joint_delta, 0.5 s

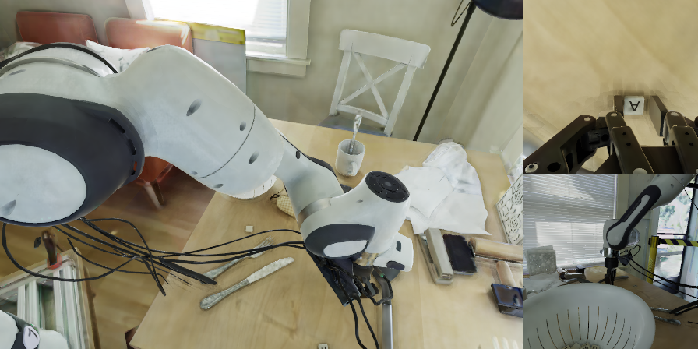R joints -8 46 -8 -97 9 142 -15, 646 -169 14, 0 0 -100, 7 100 0, 30. Camera 328 -348 688, 35 63 -70, 87 -50 -2

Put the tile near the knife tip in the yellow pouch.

R500500500501496500500470
